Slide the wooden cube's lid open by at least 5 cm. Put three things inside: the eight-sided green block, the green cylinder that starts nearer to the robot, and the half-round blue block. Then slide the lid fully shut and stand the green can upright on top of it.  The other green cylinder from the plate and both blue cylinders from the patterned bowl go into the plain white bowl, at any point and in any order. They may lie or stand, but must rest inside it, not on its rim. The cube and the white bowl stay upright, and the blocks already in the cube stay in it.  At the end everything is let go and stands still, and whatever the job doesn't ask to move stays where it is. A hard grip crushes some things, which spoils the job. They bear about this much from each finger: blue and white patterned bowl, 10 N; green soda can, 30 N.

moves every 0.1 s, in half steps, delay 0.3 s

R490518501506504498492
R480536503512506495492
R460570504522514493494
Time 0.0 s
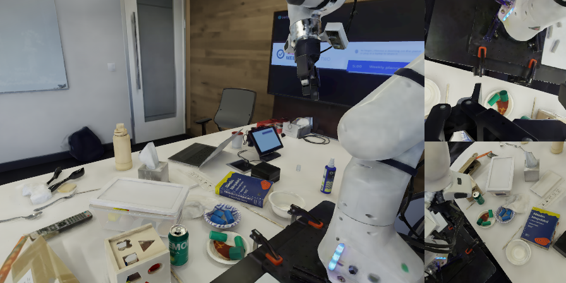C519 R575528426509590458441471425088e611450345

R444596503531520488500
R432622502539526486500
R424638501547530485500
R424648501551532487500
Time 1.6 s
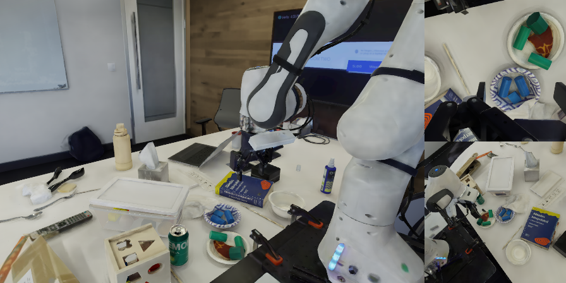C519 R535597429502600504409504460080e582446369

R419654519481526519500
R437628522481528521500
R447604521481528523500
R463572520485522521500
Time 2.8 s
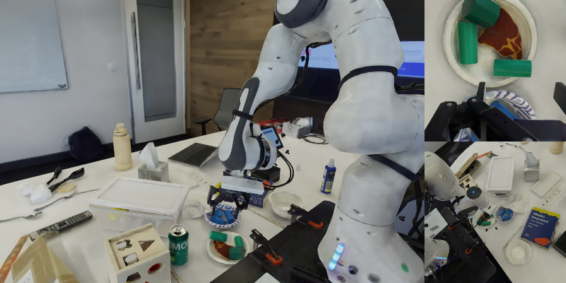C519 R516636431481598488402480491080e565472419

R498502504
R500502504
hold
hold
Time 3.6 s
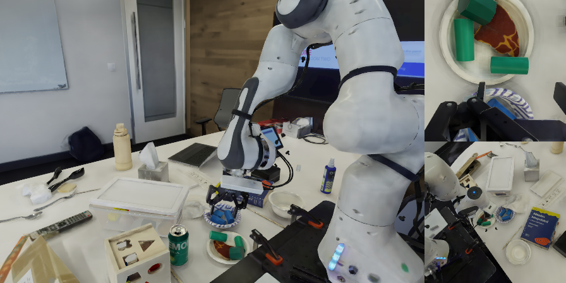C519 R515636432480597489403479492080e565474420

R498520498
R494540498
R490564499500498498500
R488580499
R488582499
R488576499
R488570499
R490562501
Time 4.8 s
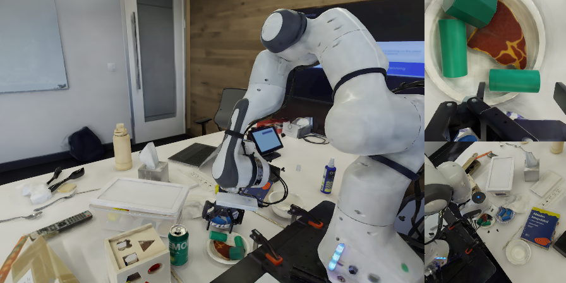C519 R512652430479597487403478492080e559488428

R508512498
R508506500
R506504502
R506502504
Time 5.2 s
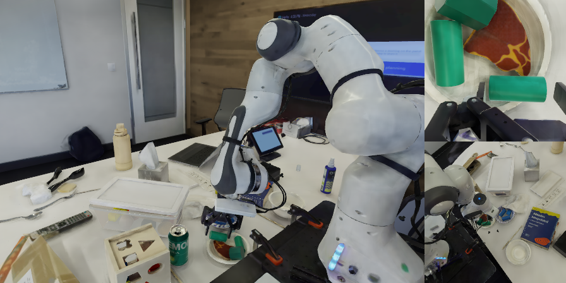C519 R511656429479597487403478492080e557493430

R506502504
R504502502
R502500502500500498460
R500498502500500498460
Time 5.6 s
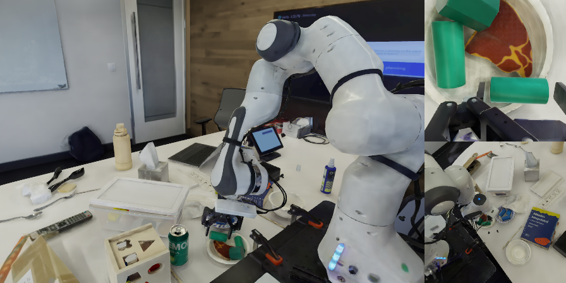C519 R511657429480597488403478491080e557493430

R500498502498502500460
R502498502498502500460
R502498500498502500460
R502498500498502500460
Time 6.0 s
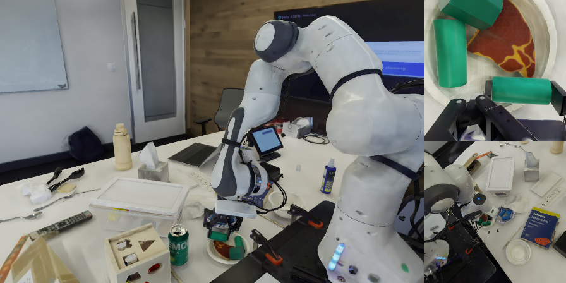C519 R511657429481597488403479490065e555493430

R502498500498502500460
hold
hold
hold
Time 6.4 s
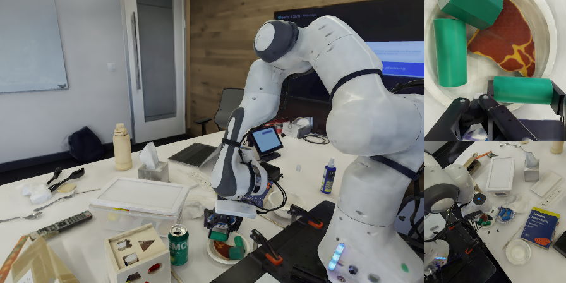C519 R512657429481597488403479490062e555493430

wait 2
R498498498
R498498496
R496498496
R496498496
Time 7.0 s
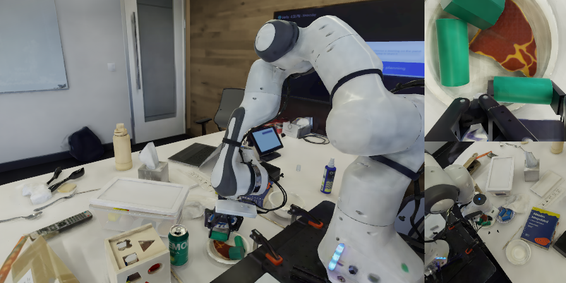C519 R512657430481597488402480491062e556493430

R496498496
R496498498
hold
hold
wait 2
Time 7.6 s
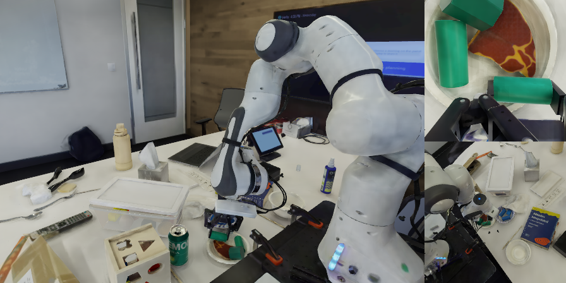C519 R512657429481597488402480491062e556493430

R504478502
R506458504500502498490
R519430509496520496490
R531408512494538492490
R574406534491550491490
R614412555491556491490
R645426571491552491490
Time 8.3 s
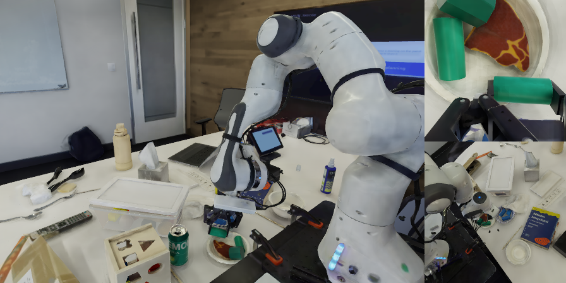C519 R511653431480597488402480497062e558489428

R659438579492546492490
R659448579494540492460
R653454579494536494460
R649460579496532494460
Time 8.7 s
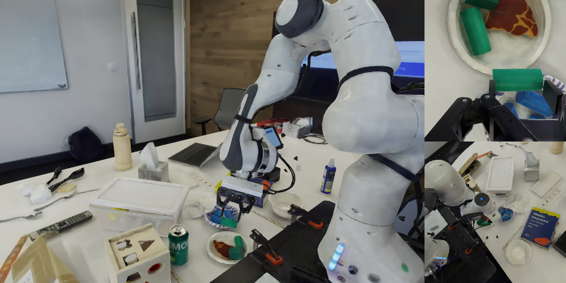C519 R526641441481598488404484523055e569477424

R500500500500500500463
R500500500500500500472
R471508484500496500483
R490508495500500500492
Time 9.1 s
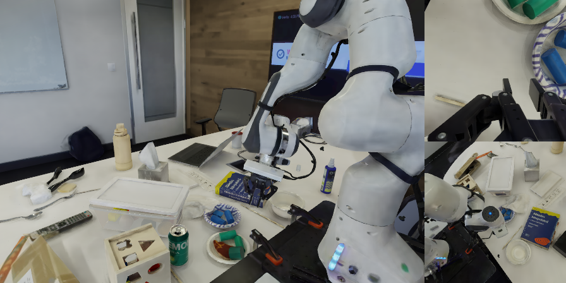C519 R549635453482598489410488542023e583470421

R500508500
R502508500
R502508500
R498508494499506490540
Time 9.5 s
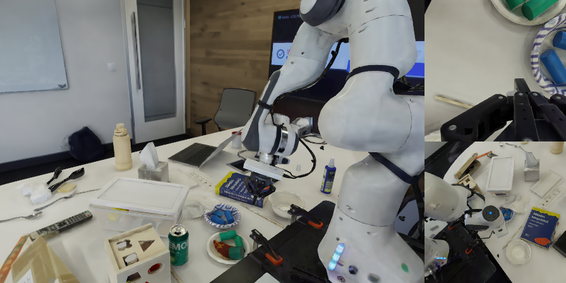C519 R546634452482598488409488541000e582470421

R491510489497510482540
R477510477492522466537
R462506472489528457527
R461498480494524462518
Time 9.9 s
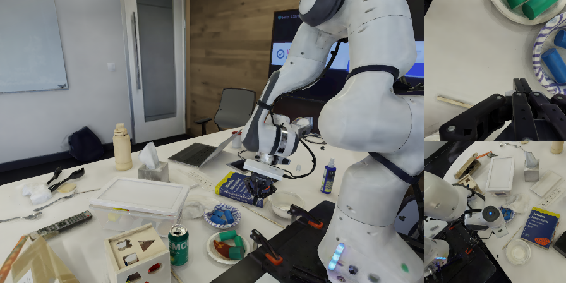C519 R547635452483598488410490543008e580470420

R453496479495532452509
R456498473496540440500
R460502466498546428500
R454508467501548418500
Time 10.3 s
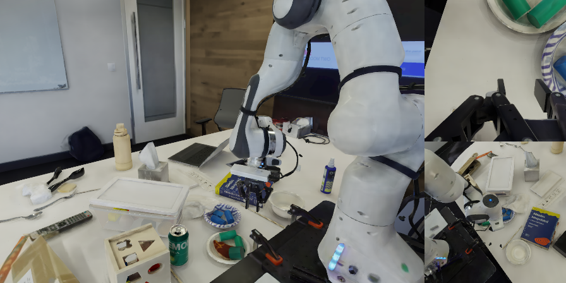C519 R543637446500599483415509552040e561470414

R437522460525550448500
R431534458549548479500
R441540457562548506500
R453536455568550524500
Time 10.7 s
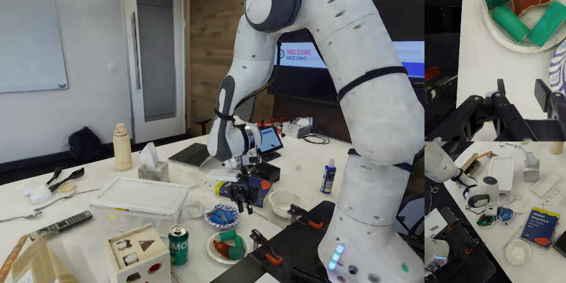C519 R535635438525594476437535569040e542471401

R470526464562546530500
R480520473556542533500
R491516487546536529500
R496514496538530526500
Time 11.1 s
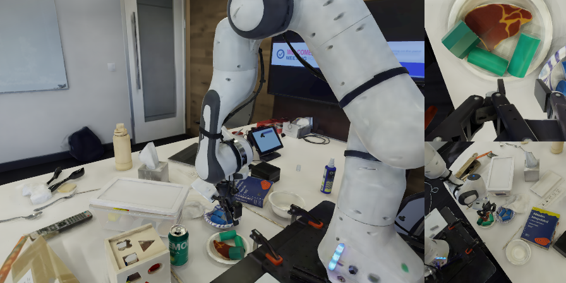C519 R524641431520598497457512589040e530475390

R498514502525522521500
R500512506519516517500
R500508508513510511500
R500504508508506508500
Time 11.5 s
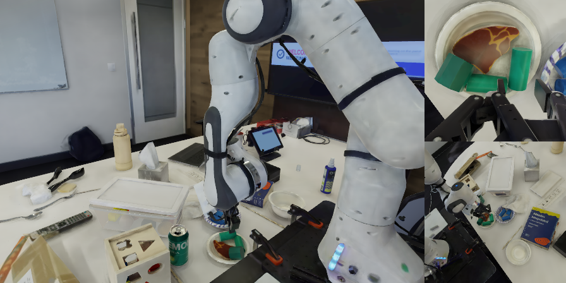C519 R522643427507598517473485595040e527478389

R498502504504504504500
hold
R496502500
R496502500
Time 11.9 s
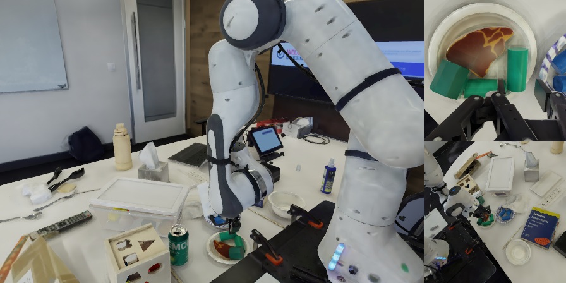C519 R522644428504597522479479596040e526481392

R496502500
hold
hold
hold
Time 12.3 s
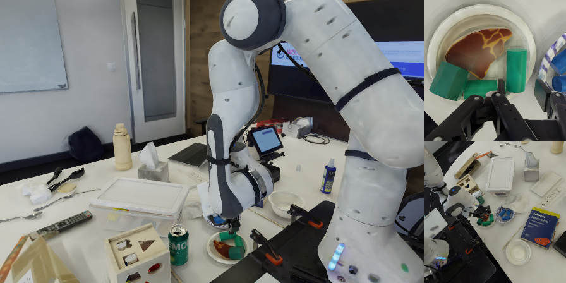C519 R522644428503597523480478596040e526481392

hold
hold
hold
hold
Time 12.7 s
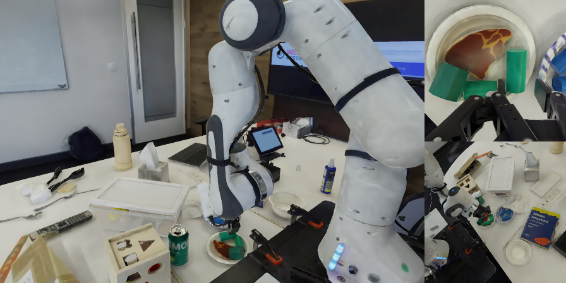C519 R522644428503597523480478595040e526482392

R484514505496496504500
R471530510492494508500
R469544514492494508500
R475554520492494506500
R485560519496494502500
R489562517498494500500
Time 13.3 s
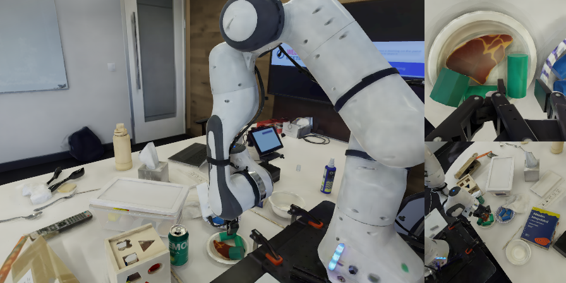C519 R520646428501598522480479596040e526483395

R491556511500492500500
R491550509500492500500
R498536504500492500500
R506524502498492500500
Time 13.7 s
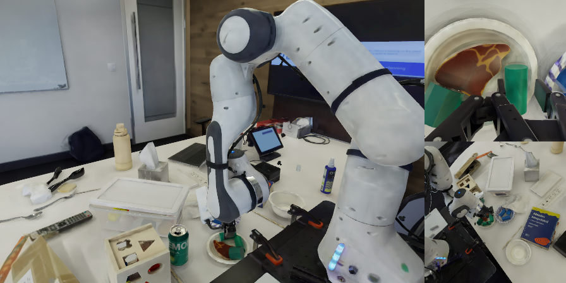C519 R518652431499598520482480596040e526489401

R502520498496492500500
R502516498496492500500
R498510500498492500500
R496506502498492500500
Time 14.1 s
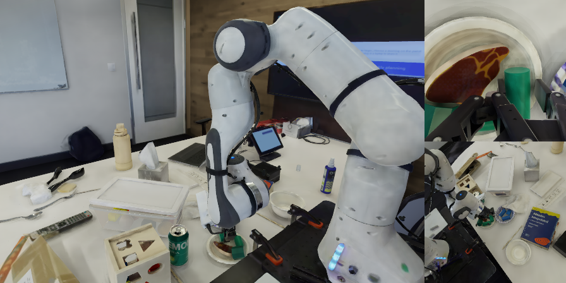C519 R518656431499598521482479596040e525493403

R496506502498492500500
R496506502498492500500
R498506502500494500460e496504498
R498506500500496498460e496504496
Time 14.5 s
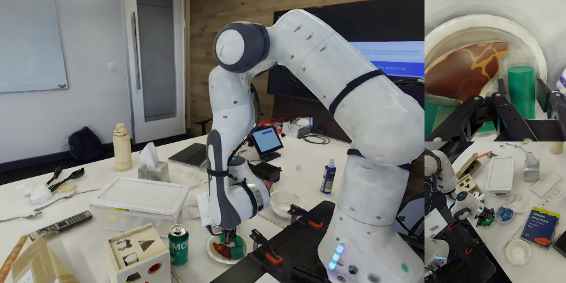C519 R519657431499598520481480596040e525494404

R500506500500498498463
R502504500500500498471
R502504500500500498471
R502504500500500498471
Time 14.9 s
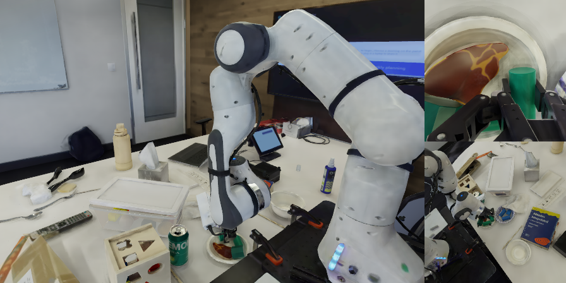C519 R518657431498598519479481596030e525494405

R502504500
R502504500
R502504500
R502504500
R502504500
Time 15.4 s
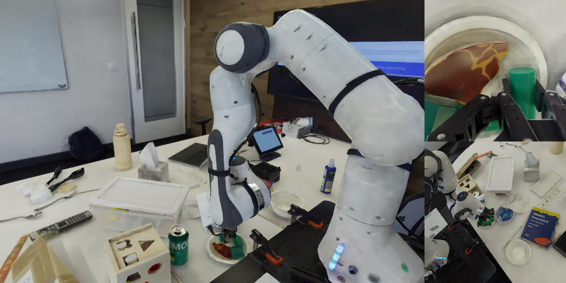C519 R518657431498598519478481596030e526494405

R502504500
R502504500
R502504500
R502504500
R502504500
R502504500
R502504500
R502484498500500498490
R502464496500496498490
R506442498498476496490
R510418497496456494490
R541406514492436492490
R574400530489422491490
R615404553490420493490
R644408567490424493490
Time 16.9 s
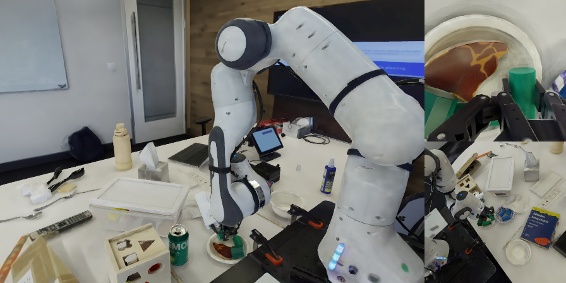C519 R517654432496598519464481591029e528491406

R659416575492432494490
R659422575492438496490
R653428571494444498490
R649432571496446498490
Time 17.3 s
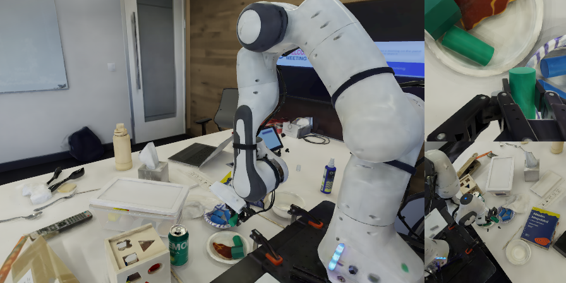C519 R528646439493599514433485573029e541482412

R641440574496444498490
R595452552498460498490
R589460555498458500490
R560468534498468498490
